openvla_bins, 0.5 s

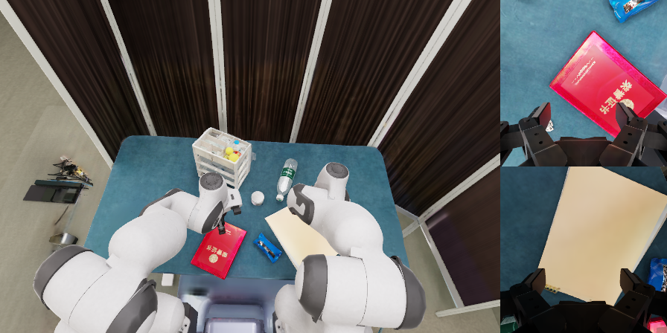R 256 188 1156, -3 54 84, -59 67 -46, 85. L -120 214 1132, -2 52 85, 27 82 -50, 75. Camera 1229, 2 -54 -84

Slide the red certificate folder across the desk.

128 128 128 128 128 128 255 161 142 155 128 120 116 225
